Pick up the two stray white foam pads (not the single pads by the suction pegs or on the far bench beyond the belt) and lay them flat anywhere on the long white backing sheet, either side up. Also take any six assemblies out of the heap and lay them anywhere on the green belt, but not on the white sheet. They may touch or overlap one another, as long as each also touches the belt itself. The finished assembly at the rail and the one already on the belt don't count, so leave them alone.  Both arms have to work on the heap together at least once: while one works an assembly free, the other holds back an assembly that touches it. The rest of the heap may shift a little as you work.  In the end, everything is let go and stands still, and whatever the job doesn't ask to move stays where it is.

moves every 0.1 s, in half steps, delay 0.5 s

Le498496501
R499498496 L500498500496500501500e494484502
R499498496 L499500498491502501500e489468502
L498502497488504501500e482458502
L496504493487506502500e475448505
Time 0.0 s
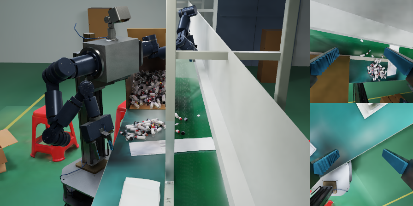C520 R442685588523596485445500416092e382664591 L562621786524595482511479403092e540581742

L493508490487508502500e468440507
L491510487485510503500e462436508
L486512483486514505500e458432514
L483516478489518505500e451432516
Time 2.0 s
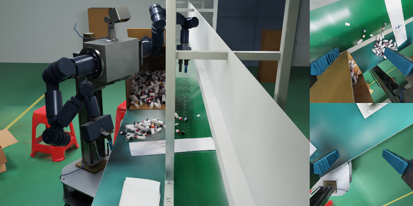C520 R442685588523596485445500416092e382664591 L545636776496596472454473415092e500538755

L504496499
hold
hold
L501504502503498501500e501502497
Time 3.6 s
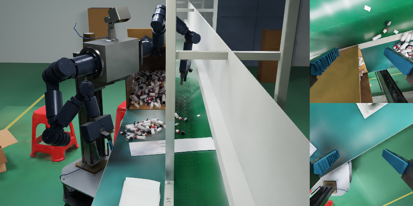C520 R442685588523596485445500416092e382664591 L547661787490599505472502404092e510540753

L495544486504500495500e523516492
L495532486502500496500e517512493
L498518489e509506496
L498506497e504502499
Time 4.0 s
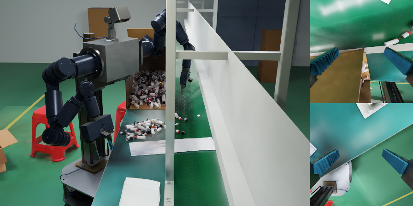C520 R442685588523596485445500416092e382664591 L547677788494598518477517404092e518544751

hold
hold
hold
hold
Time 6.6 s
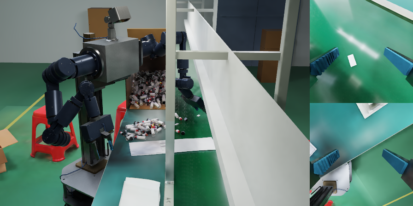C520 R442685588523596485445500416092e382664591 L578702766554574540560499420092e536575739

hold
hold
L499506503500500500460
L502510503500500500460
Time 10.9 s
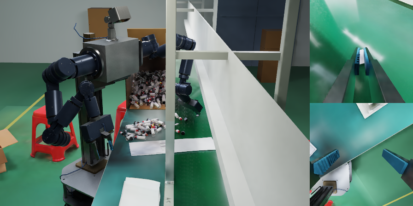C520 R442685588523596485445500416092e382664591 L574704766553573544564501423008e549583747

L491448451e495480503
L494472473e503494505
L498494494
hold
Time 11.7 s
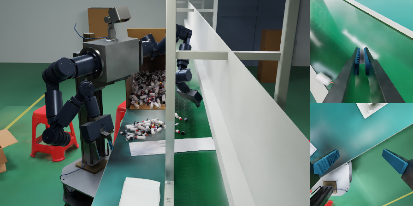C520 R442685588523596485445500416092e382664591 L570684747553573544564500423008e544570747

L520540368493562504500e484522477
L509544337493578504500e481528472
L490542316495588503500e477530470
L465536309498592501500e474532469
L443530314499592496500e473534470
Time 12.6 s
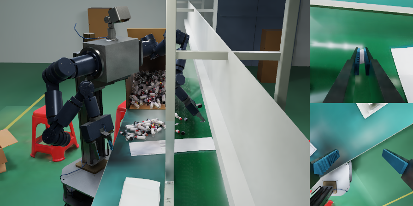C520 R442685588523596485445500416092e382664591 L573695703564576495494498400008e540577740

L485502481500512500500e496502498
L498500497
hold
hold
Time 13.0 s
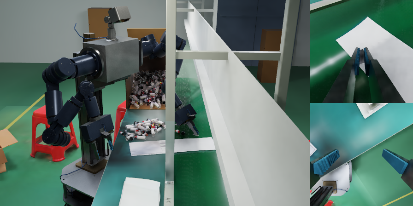C520 R442685588523596485445500416092e382664591 L556700668552573456435501424008e535583735

hold
L500510500
L500520500
L498524501e527540508
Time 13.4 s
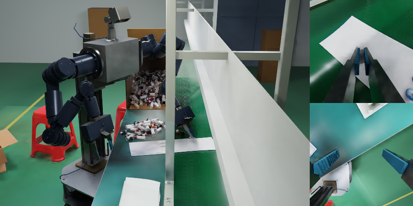C520 R442685588523596485445500416092e382664591 L553700665549574453431500428008e534585734

L499524498e536548514
L500514500500498500516
L498504501500498500516
hold
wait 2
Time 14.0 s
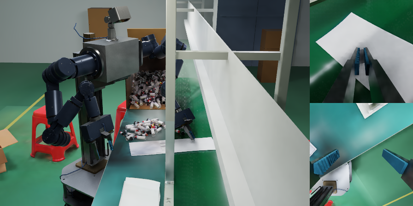C520 R442685588523596485445500416092e382664591 L553704665549573453430501428008e536589734

hold
L500472500500500500510
L500446500500500500510
L502424499500500500528e528454527
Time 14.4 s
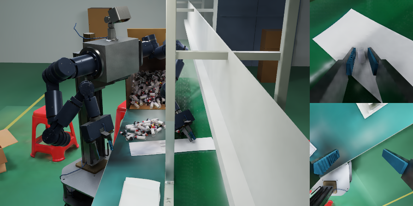C520 R442685588523596485445500416092e382664591 L553706666549574454431501428024e538591735

L504410499499500498526e530446533
L503414501498500501509
L503420498
L502456499
L503488501
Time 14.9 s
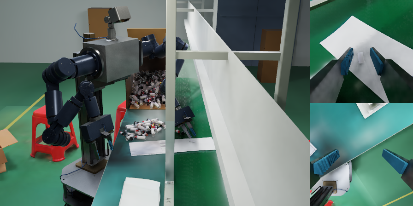C520 R442685588523596485445500416092e382664591 L553698665549574454431501428043e539586737

L500500500
hold
hold
L500504507500496500500e498502497
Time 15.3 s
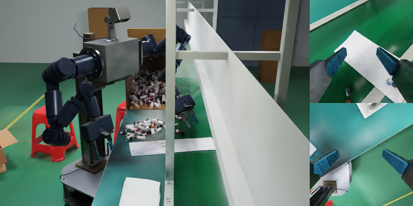C520 R442685588523596485445500416092e382664591 L554680665549573453431500428061e542575742

L500514522500484507500e497502495
L498524540500472514500e497504495
L495534561501460516500e496506493
L492538578502450518500e493506493
L488542593502442521500e493506493
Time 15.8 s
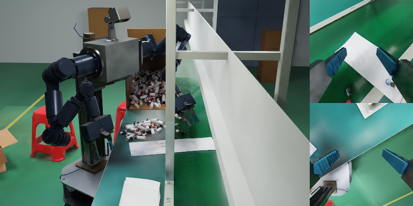C520 R442685588523596485445500416092e382664591 L554680666550573454432500427061e542574742

L483540603503434519500e494506494
L476536610506430516500e493508493
L469530615506430513500e493508493
L464520616507430510500e494506494
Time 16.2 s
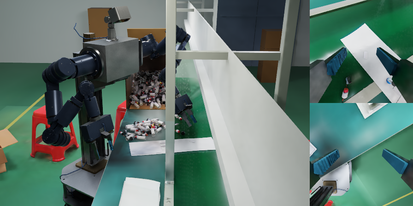C520 R442685588523596485445500416092e382664591 L552687678552580469457493410061e541575741

L462512608508434504500e493506493
L461506599510440501500e492508491
L462500586511448498500e493508493
L466496568508458497500e494506494
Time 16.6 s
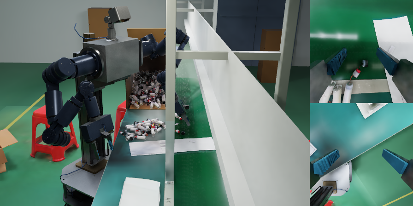C520 R442685588523596485445500416092e382664591 L548694699550586495503492400061e540577740

L476496550505470497500e498504497
L486496529505482497500e498504497
L494498509502494499500e498502497
hold
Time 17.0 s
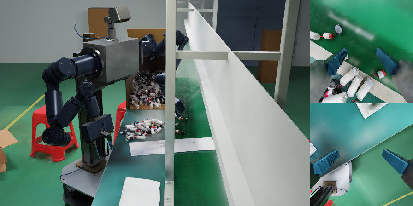C520 R442685588523596485445500416092e382664591 L539696724543586527555499416061e538578738

hold
hold
hold
L501508502500500500460
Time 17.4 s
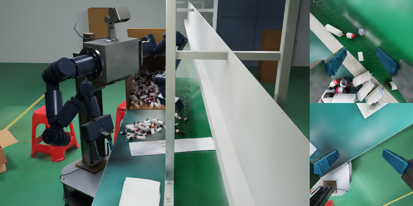C520 R442685588523596485445500416092e382664591 L536695732540585536567500426061e538579737

L501514502500500500460
L501516502500500500476
L501516502500500500493e518530505
L501516502e521532505
L501518504
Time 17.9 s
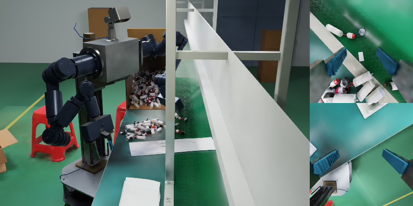C520 R442685588523596485445500416092e382664591 L536696732540585535567500426042e538580737

L502516503
L501516502
L501516502e512528504
L501516502e516530506
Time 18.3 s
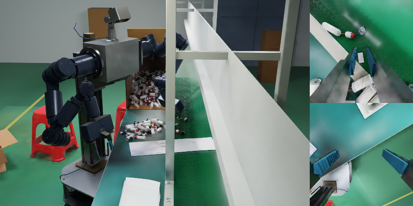C520 R442685588523596485445500416092e382664591 L537699732540584536567500425020e539583737

L501518502
L501518502
L501516502
L502516503
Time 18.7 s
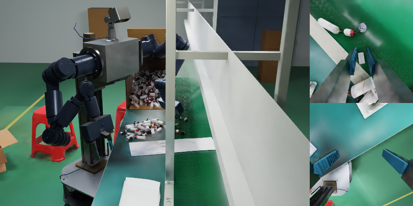C520 R442685588523596485445500416092e382664591 L537702733540585536567500425019e540587737

L501508502e512522507
L497502499e513520508
L497502499
hold
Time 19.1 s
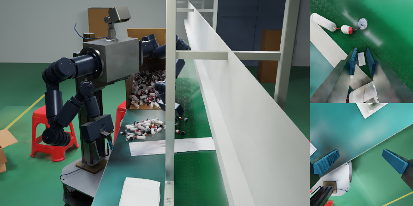C520 R442685588523596485445500416092e382664591 L537706733540585536567500426019e543592738

L499502498
L499504498
hold
L499502498
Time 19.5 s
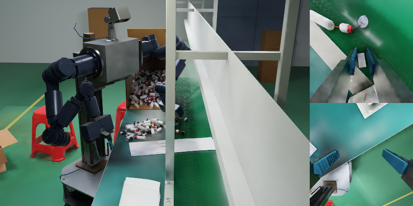C520 R442685588523596485445500416092e382664591 L537708733540585536567500425019e544595739

L498502497e505514504
Le508514504
L497502499
L496502498
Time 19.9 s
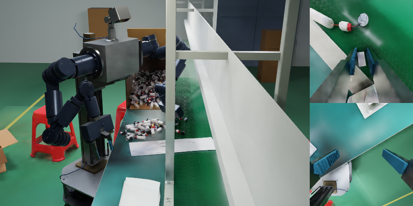C520 R442685588523596485445500416092e382664591 L537708733540585535567500426019e544596739

L498504497
L500500500
L500500500
L499502498
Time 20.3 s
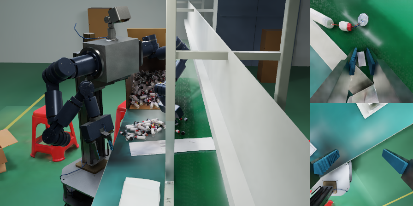C520 R442685588523596485445500416092e382664591 L537708733540584536567500426019e544597739

hold
hold
hold
L499500498500500500489
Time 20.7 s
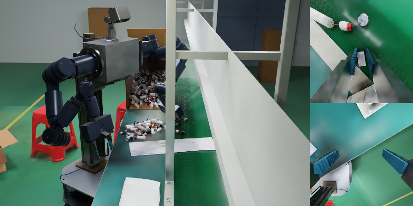C520 R442685588523596485445500416092e382664591 L537708733540584536567500426018e544598739

L499500498500500500489
hold
hold
hold
hold
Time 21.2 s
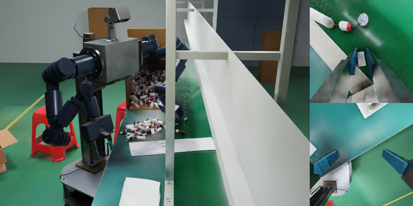C520 R442685588523596485445500416092e382664591 L537708732540584536567499426010e544598739

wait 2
L502474489
L504446478
L510434454
L515432437
L514432435
L514432435
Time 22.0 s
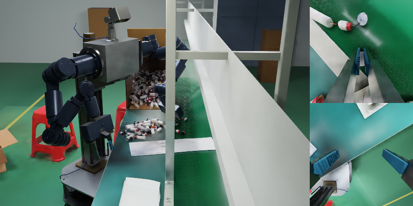C520 R442685588523596485445500416092e382664591 L536707732540584536567500425008e544596739

L514432435e468466485
L515432437e464468483
L513438441
L513442443
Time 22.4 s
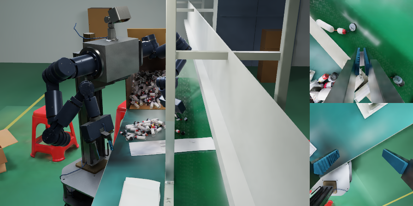C520 R442685588523596485445500416092e382664591 L539692720539585536567500426008e542589738

L504468471
L500492493
L500500500
hold
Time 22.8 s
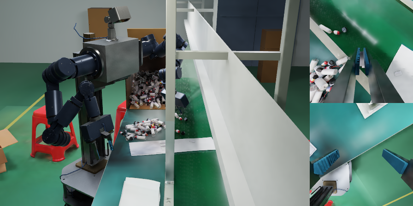C520 R442685588523596485445500416092e382664591 L542678706539585536567500426008e536584735

hold
L501504497500502500500e500502500
L501512487499510506500e503508501
L499522474499522510500e507514500
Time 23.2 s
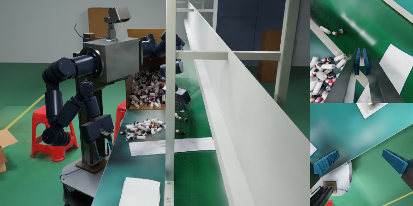C520 R442685588523596485445500416092e382664591 L543673701540585535567500426008e534583734

L500534461499532513500e509524499
L500542454497538514500e513528501
L500546447496544515500e514532503
L500548440496550515500e514536503
L498548436497552514500e512540504
L498548436496554512500e512542504
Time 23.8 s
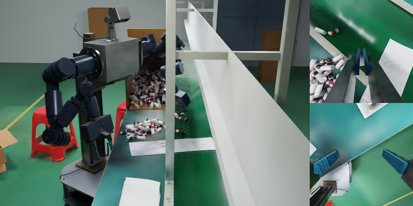C520 R442685588523596485445500416092e382664591 L543678697539587529554504416008e535586734

L498544439494552509500e513540505
L497538442494550506500e511540505
L498534446495546503500e508538504
L499530455496540501500e506532506
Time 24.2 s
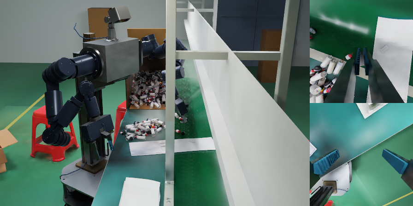C520 R442685588523596485445500416092e382664591 L543688683537592512518506402008e537594734

L498524465496532501500e505526504
L499516474497524499500e503520505
L500510486499514498500e501512502
L499504496e500504500
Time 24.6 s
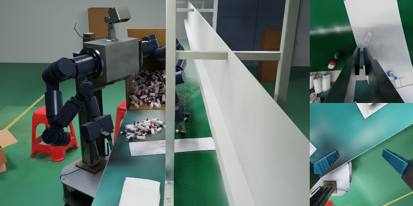C520 R442685588523596485445500416092e382664591 L543696672534594497482503402008e539601735

hold
hold
hold
hold
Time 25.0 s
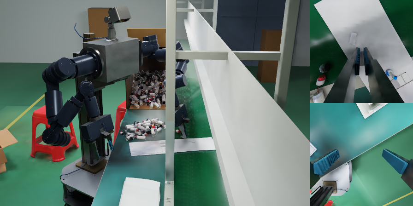C520 R442685588523596485445500416092e382664591 L542701664532594487460501408008e540606736

L500510500
L500520500
L500524500
L500524500e487490492
L500512500501500502516e490484492
L499500498500500500516
hold
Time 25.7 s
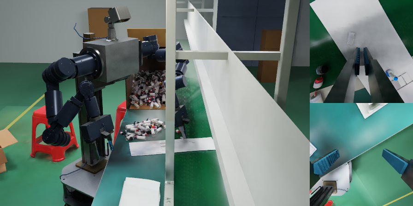C520 R442685588523596485445500416092e382664591 L542702664532594486460500408008e540607736

hold
hold
hold
L500468500500500500510
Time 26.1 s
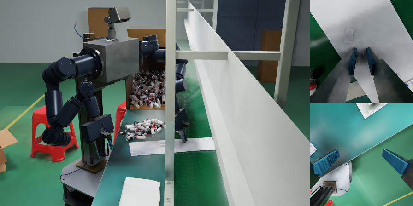C520 R442685588523596485445500416092e382664591 L542707664531594487460501409022e538608735

L499436498500500500510
L502418499500500500529
L501414502500500500527e501420504
L502450499500500500509e496444501
L503486498
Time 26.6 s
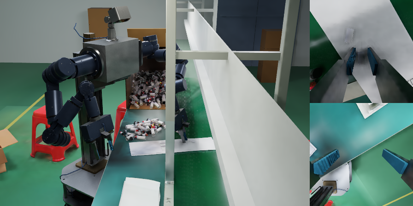C520 R442685588523596485445500416092e382664591 L542704664531594487459501409032e538604735

hold
hold
hold
L493500500498502501500e501496502
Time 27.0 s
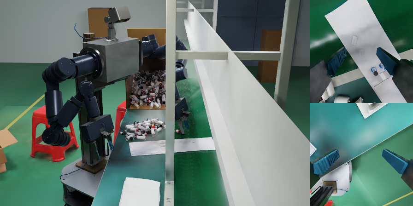C520 R442685588523596485445500416092e382664591 L542689664531594487460500408061e540594736

L473500503499510503500e501484502
L448498509502522506500e497470502
L427498518503530508500e496458505
L413498532505536511500e492448506
L408500553508538512500e491440508
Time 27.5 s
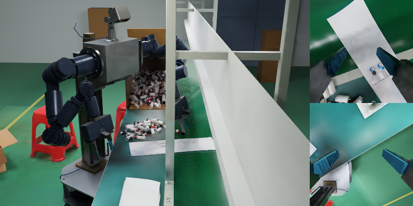C520 R442685588523596485445500416092e382664591 L541689664531594486459500409061e539591736

L409502573511536512500e488436511
L416504593512536514500e486432514
L427504607513530513500e482432517
L441504617514524510500e478436517
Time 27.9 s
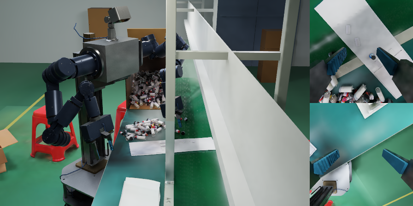C520 R442685588523596485445500416092e382664591 L526689669521596483440499420061e538584737

L456502614514520510500e478442517
L469500608514514507500e478450517
L481498590512508504500e480460513
L491498569507506503500e485468513
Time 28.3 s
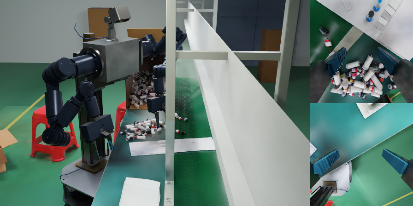C520 R442685588523596485445500416092e382664591 L509690686508599488422499437061e536572739

L497498538504502502500e491482508
L499498513e497494502
hold
hold
